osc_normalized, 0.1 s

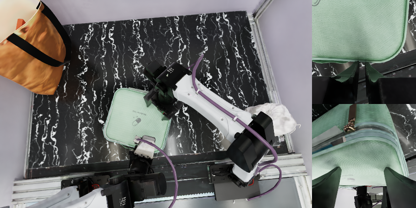R 271 -9 103, -9 10 -99, -74 -67 0, 75. L 116 53 92, 66 -22 -72, -32 -95 0, 11. Camera 146 3 768, 22 -2 -97, -9 -100 0

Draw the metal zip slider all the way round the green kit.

[-0.003, -0.004, -0.005, -0.004, 0.003, 0.002, -0.74, -0.012, -0.020, -0.001, 0.007, -0.001, 0.091, 0.87]
